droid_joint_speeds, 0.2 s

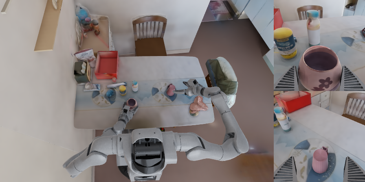R joints -100 -68 30 -114 46 -44 40, 504 -329 178, 56 47 -69, 64 -77 0, 119. L joints 100 49 27 -141 -39 27 34, 407 78 63, 79 -28 -54, -33 -94 0, 108. Camera -122 44 1322, 47 -1 -88, -4 -100 -1

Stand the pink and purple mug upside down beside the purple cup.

[-0.40, 0.58, 0.37, -0.28, 0.03, 0.15, 0.07, 0.00, 0.24, 0.12, -0.60, -0.54, -0.65, 0.18, 0.06, 0.43]
